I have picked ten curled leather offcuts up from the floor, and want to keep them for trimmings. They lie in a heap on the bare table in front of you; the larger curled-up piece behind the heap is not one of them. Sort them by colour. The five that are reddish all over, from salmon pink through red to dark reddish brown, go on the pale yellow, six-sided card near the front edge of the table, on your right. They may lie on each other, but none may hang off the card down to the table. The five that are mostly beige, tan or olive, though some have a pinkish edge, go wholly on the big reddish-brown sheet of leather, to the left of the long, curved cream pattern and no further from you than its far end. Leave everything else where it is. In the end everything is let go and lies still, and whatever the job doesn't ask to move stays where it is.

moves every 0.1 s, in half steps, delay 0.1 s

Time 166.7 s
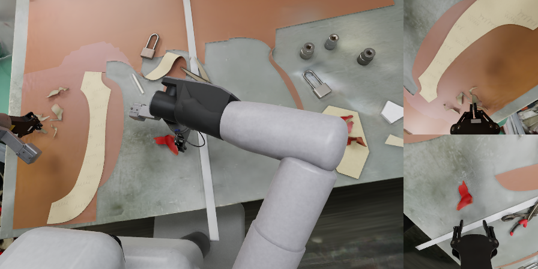C572 R465701308500600501538499593060e530605274 L339698321501597526432519430003e323626226

R459502501e451476507 L475516498
R453502498500500500500e443468504 L471520496
R479500503 L483514496
R484500506 L490514498
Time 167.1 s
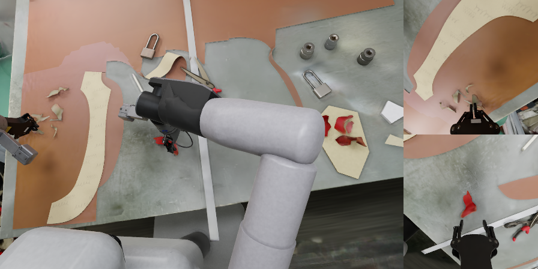C572 R457702307500600500539500592060e522601276 L334700321501596527432520430003e323627225

R481500503e462472496 L493518498
R477500501e455466494 L492520497
R487498503 L493516498
R487500503 L496512498
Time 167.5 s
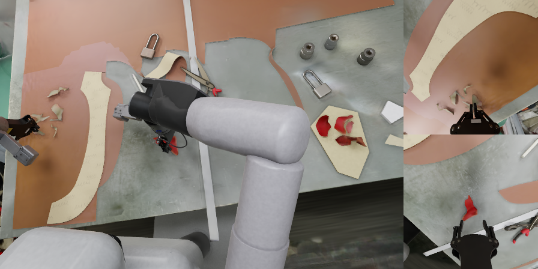C572 R454702308500600500539500592060e515597275 L333703321501596527432520429003e322627225

R487502500e472482495 L496512498
R487502500e468480493 L496512498
R488500502 L494512500
R491500502 L497508500
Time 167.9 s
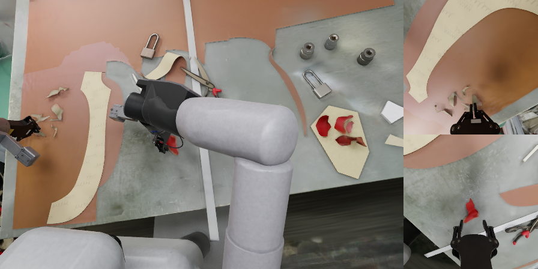C572 R451702307500600500539500592060e511595275 L333705321501596527432520429003e323627225

R496500501 L497504500
hold
hold
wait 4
R491512505 L499490498500500500522
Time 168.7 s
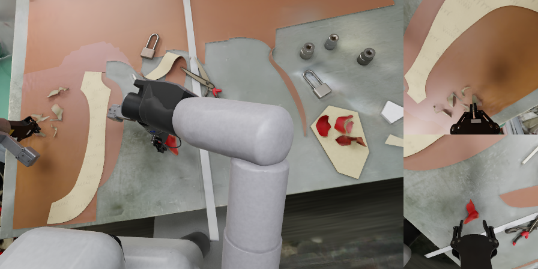C572 R450702308500600500539500592060e509595275 L332705321501596527432520429003e323627226

R481524508 L500478497500500500522
R481532506 L496462498502500499518
R484532503 L490452501503500497505
R493526501 L480454504
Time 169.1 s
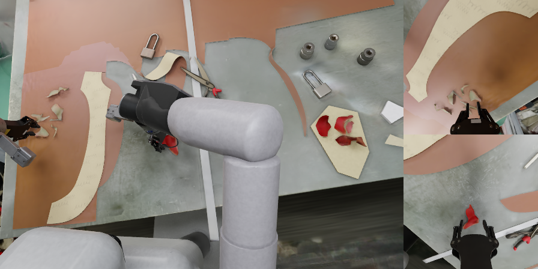C572 R447706309501600501539499592060e507597277 L331701320500597525431519430024e322628225

R497518500 L474462504
R502514499 L476470502
R500508500 L486482502
R502508499 L487486503
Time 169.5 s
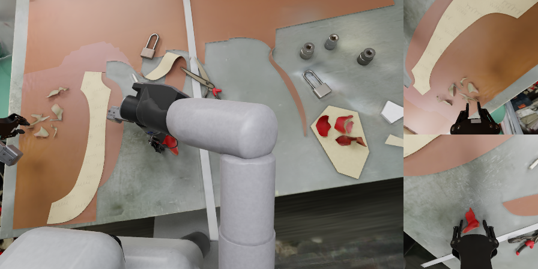C572 R446709309501600500539499592060e505599278 L327695320501596526432520430024e322628224

R500506500 L486486502
R500506500 L484484503
R500506500 L490486503
R502506499e507510505 L490488503
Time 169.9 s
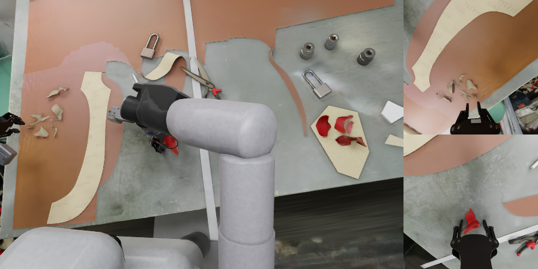C572 R446709309501600500539499592060e505600278 L324693320501596526432520429024e322628224

R502506499e508510503 L490488503
R500504497 L490486503
L494488502
L497492503
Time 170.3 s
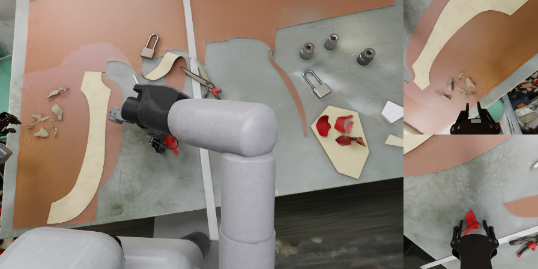C572 R446710309501600500539499592060e506601278 L322692320501596526432520429024e322628224

L500494503
L501496502
L503496503
L501496502
L501496502
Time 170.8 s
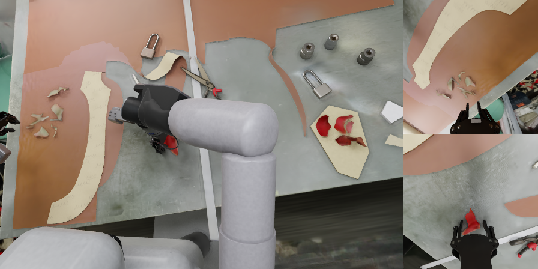C572 R446710309501600500539499592060e506601278 L322691320501596526432520429024e322628224

hold
hold
hold
R500500500500500500460
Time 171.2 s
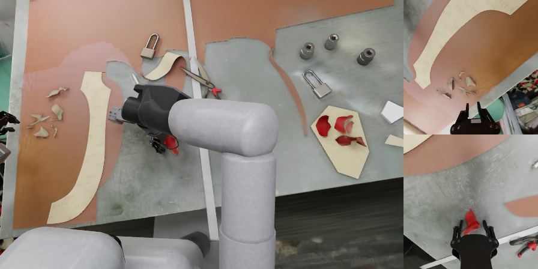C572 R446710309501600500539499592060e506601278 L322691321501596527432520429024e322628224

R500500500500500500460
R500500500500500500460
R500500500500500500463
R500500500500500500463
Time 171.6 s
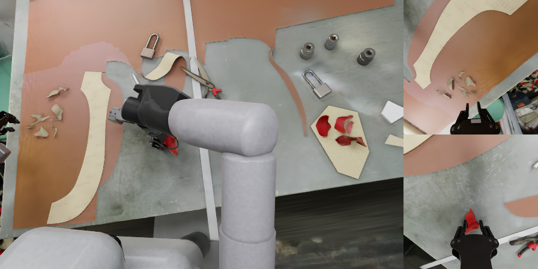C572 R446710309501600500539499592038e506601278 L322691321501596527432520429024e322628224

R500500500500500500463
R500490500
R501478502
R506470500
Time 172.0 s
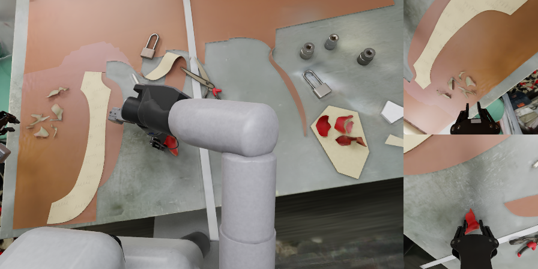C572 R447709309501600500539499592038e506600278 L322691321501596527432520429024e322628224

R510468502
R528466499500492500490
R543462501501484502490
R566452497501474502490
